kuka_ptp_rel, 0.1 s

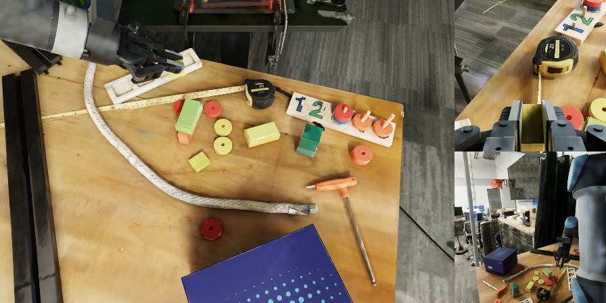R joints -233 -70 112 -79 -70 -165, 362 -118 113, -18 80 -57, 98 22 -1, 14. Camera 774 -14 559, -45 0 -89, -1 100 0

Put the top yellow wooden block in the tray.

PTP_REL {A1 -0.32, A2 1.74, A3 -0.52, A4 -1.12, A5 -1.95, A6 -1.15}
GRIP(0.2)
